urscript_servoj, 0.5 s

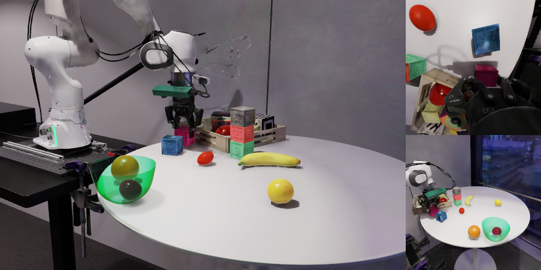R joints -16 5 36 -151 -7 156 -68, 400 162 44, 0 0 -100, -100 -9 0, 55. Camera 1177 -891 375, -54 81 -25, 83 55 0
servoj([-0.2709, 0.0859, 0.6331, -2.6318, -0.1163, 2.7163, -1.1783])
rq_move(96)

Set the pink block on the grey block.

servoj([-0.3020, -0.0283, 0.6340, -2.3714, 0.0250, 2.3536, -1.2356])
rq_move(212)
